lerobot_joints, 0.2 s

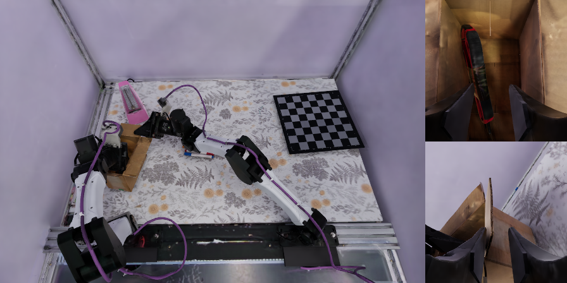R joints 50 158 125 30 -25 58, 379 311 116, 25 97 -4, 48 -16 -86, 28. L joints 22 59 34 -24 23 24, 264 362 110, 71 -13 -69, -18 -98 0, 40. Camera -169 14 958, 51 1 -86, 0 -100 -1
{"right_j1.pos": 50.5, "right_j2.pos": 158.4, "right_j3.pos": 125.0, "right_j4.pos": 30.0, "right_j5.pos": -24.9, "right_j6.pos": 58.4, "right_grip.pos": 34, "left_j1.pos": 22.0, "left_j2.pos": 59.0, "left_j3.pos": 34.5, "left_j4.pos": -24.2, "left_j5.pos": 22.8, "left_j6.pos": 24.0, "left_grip.pos": 48}

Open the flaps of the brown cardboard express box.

{"right_j1.pos": 49.5, "right_j2.pos": 151.5, "right_j3.pos": 112.5, "right_j4.pos": 40.1, "right_j5.pos": -26.5, "right_j6.pos": 58.5, "right_grip.pos": 33, "left_j1.pos": 22.7, "left_j2.pos": 57.1, "left_j3.pos": 39.8, "left_j4.pos": -35.4, "left_j5.pos": 23.7, "left_j6.pos": 25.0, "left_grip.pos": 60}
